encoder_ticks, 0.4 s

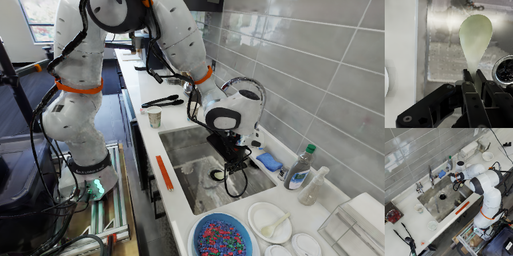R joints -15 17 -3 -131 2 149 -27, 503 -162 80, -1 0 -100, -11 99 0, 11. Camera 129 -602 657, 33 76 -56, 93 -36 5
1879,2240,2014,553,2070,3742,1745,11

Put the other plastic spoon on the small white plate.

1816,2315,2003,679,2082,3691,1647,0
